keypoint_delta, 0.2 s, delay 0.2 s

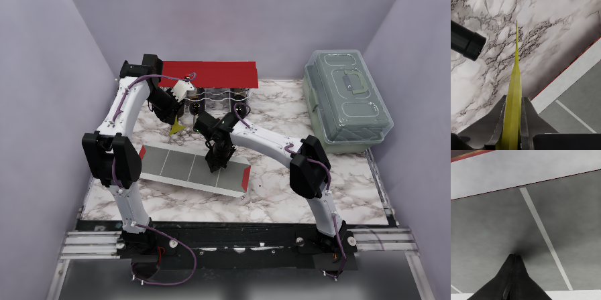R -40 770 354, -12 99 5, 85 13 -51, 0. L -192 682 509, 38 91 18, 53 -5 -85, 7. Camera 852, 0 87 49, 100 0 0

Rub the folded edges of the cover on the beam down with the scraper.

R500511498513501500513499500 L499498497489504505495503492
